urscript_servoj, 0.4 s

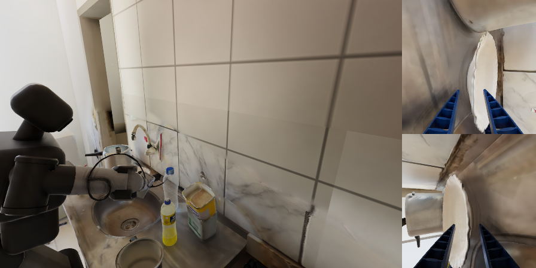R joints -76 -20 96 -53 -29 -15 40, 482 182 38, 32 85 -41, 0 -43 -90, 39. L joints -10 75 -63 -125 -43 61 -107, 377 317 36, 89 9 -44, 45 -9 89, 39. Camera 16 -883 698, 66 69 -30, 73 -69 0
servoj([-1.3211, -0.3571, 1.6712, -0.9289, -0.5084, -0.2693, 0.7041]) # right
rq_move(158) # right
servoj([-0.1777, 1.3056, -1.0917, -2.1902, -0.7564, 1.0586, -1.8675]) # left
rq_move(158) # left

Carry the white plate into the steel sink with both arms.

servoj([-1.3545, -0.2393, 1.7716, -0.7096, -0.5039, -0.4144, 0.7960]) # right
rq_move(159) # right
servoj([-0.1822, 1.2505, -1.0928, -2.1480, -0.7842, 1.0923, -1.8564]) # left
rq_move(160) # left
